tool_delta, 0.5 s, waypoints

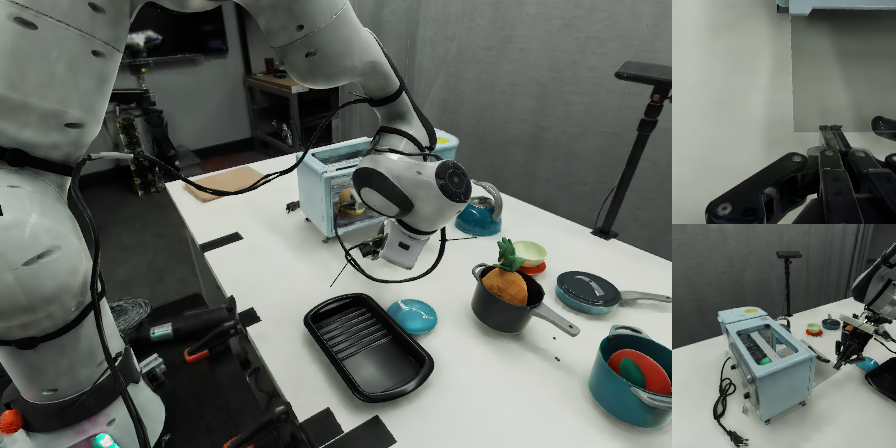R 69 497 726, -29 76 58, 89 -2 46, 0. Camera 554, -2 50 87, 100 4 0

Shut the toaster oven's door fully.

R630500477501521502500
